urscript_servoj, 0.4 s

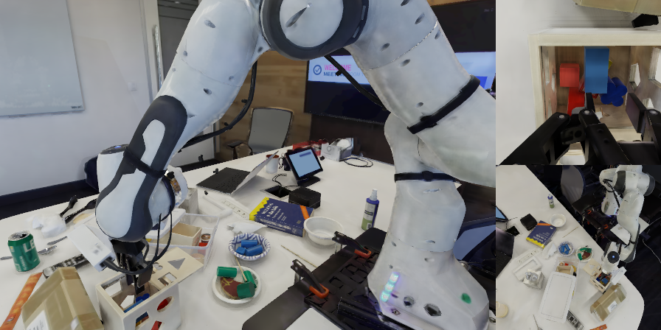R joints 55 43 -13 -112 19 154 111, 460 398 140, 2 1 -100, 99 13 3, 37. Camera -97 557 635, 69 -65 -33, -68 -74 3
servoj([0.9671, 0.7575, -0.2319, -1.9547, 0.3251, 2.6913, 1.9335])
rq_move(147)

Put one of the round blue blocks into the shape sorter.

servoj([0.9473, 0.5684, -0.2915, -2.1794, 0.3236, 2.7121, 1.8686])
rq_move(146)
